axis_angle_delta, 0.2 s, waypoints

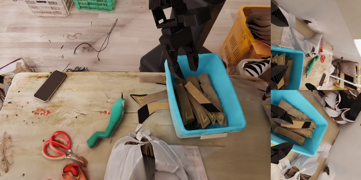R 278 199 245, 7 68 -73, 100 -10 0, 50. L 267 435 319, 75 -32 -57, -41 -91 -2, 94. Camera 609 315 723, -30 -34 -89, -75 67 0

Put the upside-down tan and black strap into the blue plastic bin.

done
